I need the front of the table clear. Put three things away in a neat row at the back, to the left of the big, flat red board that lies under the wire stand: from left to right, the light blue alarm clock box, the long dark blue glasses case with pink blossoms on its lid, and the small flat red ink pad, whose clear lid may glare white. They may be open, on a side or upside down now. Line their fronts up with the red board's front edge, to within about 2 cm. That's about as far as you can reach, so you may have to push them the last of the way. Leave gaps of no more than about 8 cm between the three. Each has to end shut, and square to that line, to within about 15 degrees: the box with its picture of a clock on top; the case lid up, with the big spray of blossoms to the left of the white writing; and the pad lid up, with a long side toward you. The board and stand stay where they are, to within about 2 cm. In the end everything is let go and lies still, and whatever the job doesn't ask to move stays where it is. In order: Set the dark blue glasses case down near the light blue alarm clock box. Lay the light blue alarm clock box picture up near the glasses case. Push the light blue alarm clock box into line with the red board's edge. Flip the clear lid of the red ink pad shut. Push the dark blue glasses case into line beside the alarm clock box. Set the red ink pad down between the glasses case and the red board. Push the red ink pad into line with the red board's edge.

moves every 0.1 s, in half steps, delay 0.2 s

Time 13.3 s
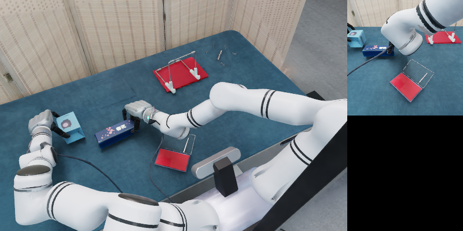C552 R460722408447577465445500584049e543635371 L400713400554577533448499586082e433632306

hold
R499510502 L500516500
R499522502 L499528502
R500526500 L500536500
R502526499 L500530500497504503490
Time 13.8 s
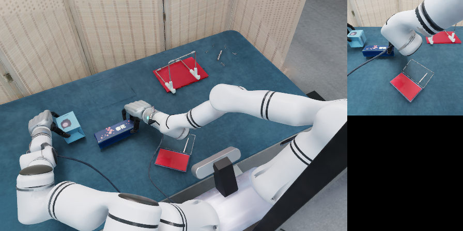C552 R459723409446577465445499584049e543636370 L399715400555575535447500585082e435634307

R502518501 L502522499
R502514499 L502516499497504505490
R502508499500500500525 L500506500501502502522
R503506497498500499525 L498502499499502502522
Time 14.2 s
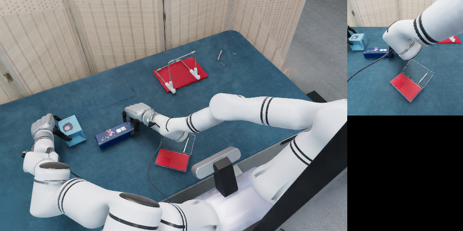C552 R459727410446577465445499584049e543640367 L400720401555576534448500585082e439638311

R503506495498500499514 L498500499499500502512
R503504495498500501505
R503506495
R503506497 L497504495
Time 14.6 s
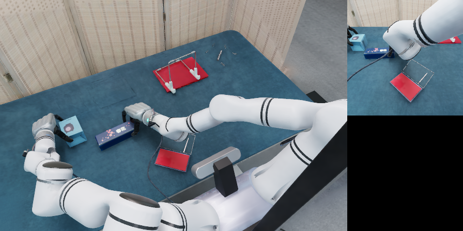C552 R459727410446577465446499584063e543641367 L400720401555577534449499586094e439638312

R501504498 L497504497
R503488497498500499518 L499486498500500500507
R503474495498500499518 L501466498500500500507
R498458501500500500510 L496446501503496497505
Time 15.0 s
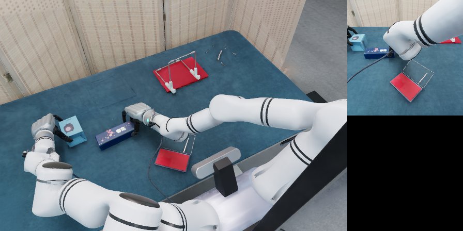C552 R460727409447577464445501584071e543639368 L400720400554578532449500586096e437637310

R496444509 L495442503505496495500
R518454520503492503500 L508458485501498496500
R541464530501482504500 L518474466497500503500
R563476543501478502500 L519486462495498505500
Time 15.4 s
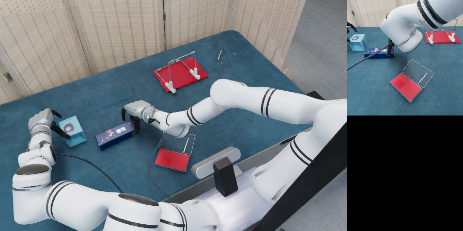C552 R461719407448576462442501581077e546631376 L401710399553579530451499587099e431628305

R568478544499476502500 L511490466492502515500
R557484536500482500500 L511490478493504514500
R559490534501480502467 L511494478492506517500
R564494528499474502467 L516496475487508522500
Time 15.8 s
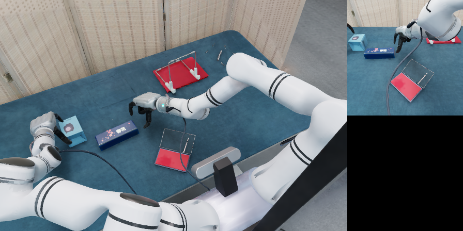C552 R473716414454575453430502571077e559625389 L404709392547585525453500588099e428618304

R562500531500482500488 L516496481490506515500
R560498531498482501500 L512494482492506515500
R550494516497476503500 L514496474487508522500
R556506532502486499500 L512498484493504514500
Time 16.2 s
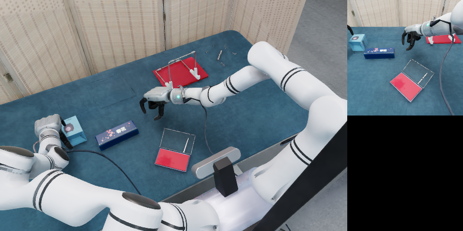C552 R482714416461573443418501557047e574627395 L407709386536592515458502591099e429612307

R547512529503492497500 L505496495498502507500
R550514517501488498500e502474508 L510498483492506515500
R538506508504484499500e482460511 L513498486493506512500
R549498512508474500500 L512498484491506513500
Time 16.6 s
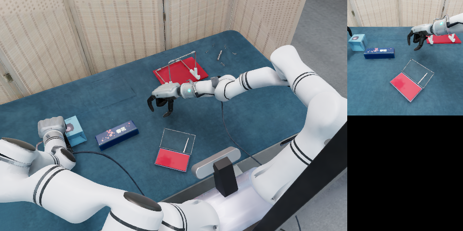C552 R492716420465570438414503552047e586631396 L409709382526596507462503592099e430609309

R535494505505480503500 L506498484492504515500
R546506500506480500500 L516498481492506515500
R554508483499480502500 L517498472487508522500
R551512488500484500500 L517500479490506517500
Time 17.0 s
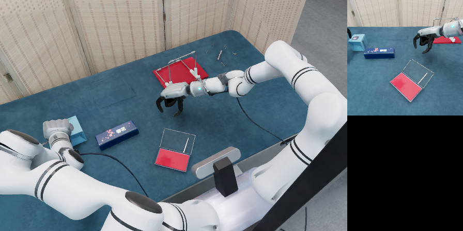C552 R500717420473572436408501539047e585627397 L411709379516599501465505594099e431607312

R543514482499486502500 L511514489493504512500
R546520471499484502500 L508532485492506515500
R536530463498488501500 L509554494494504508500
R513526465498494501500 L501566504
